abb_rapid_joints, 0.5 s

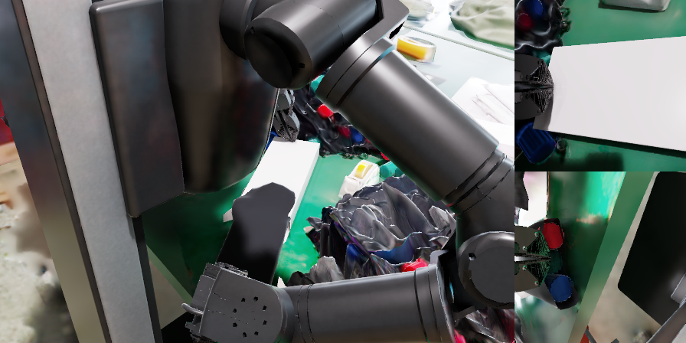R joints -21 -59 136 -123 152 24 68, -7 -105 36, 52 45 -73, -49 85 17, 0. L joints -41 57 -67 -108 -47 -2 -57, 447 178 53, 34 -17 -93, -47 82 -32, 0. Camera -402 -561 716, 57 59 -57, 72 -70 0
T_ROB_R: MoveAbsJ [-21.5,-59.3,135.8,-123.0,152.1,23.9,67.6], vmax, fine, tool0;
T_ROB_R: g_MoveTo 0.0;
T_ROB_L: MoveAbsJ [-40.9,56.8,-67.3,-108.3,-47.2,-1.5,-56.6], vmax, fine, tool0;
T_ROB_L: g_MoveTo 0.0;

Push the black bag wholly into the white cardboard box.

T_ROB_R: MoveAbsJ [-22.5,-60.1,135.6,-123.8,152.4,24.2,67.1], vmax, fine, tool0;
T_ROB_L: MoveAbsJ [-40.7,56.7,-67.5,-107.9,-46.8,-2.0,-56.5], vmax, fine, tool0;
